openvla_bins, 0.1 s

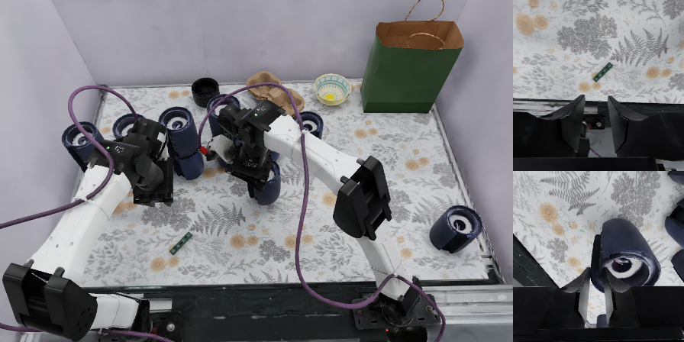R 5 32 943, -18 51 84, 25 -80 54, 17. L -224 68 873, 0 21 98, 100 -5 1, 34. Camera 952, -3 -54 -84

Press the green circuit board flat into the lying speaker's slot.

128 128 128 128 128 128 0 128 128 128 128 128 128 95
